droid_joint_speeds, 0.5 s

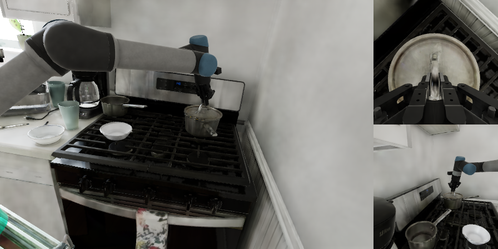R joints -228 -37 42 -112 -89 -2, 706 -574 199, 22 -22 -95, -71 -70 0, 12. Camera -242 -554 498, 91 5 -42, 11 -99 11

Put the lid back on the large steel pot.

[0.00, -0.01, -0.01, 0.01, 0.01, -0.02, 0.41]
